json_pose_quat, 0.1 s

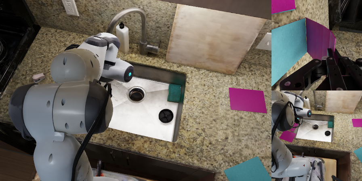R 615 178 128, 48 77 -43, 19 39 90, 2. Camera -3 -165 1023, 46 5 -89, 12 -99 0
{"arm": {"position": [0.615, 0.178, 0.128], "rotation": [0.158, 0.212, 0.817, 0.512], "gripper": 0.002}}

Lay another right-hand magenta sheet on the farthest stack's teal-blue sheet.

{"arm": {"position": [0.613, 0.166, 0.113], "rotation": [0.159, 0.212, 0.816, 0.513], "gripper": 0.000}}
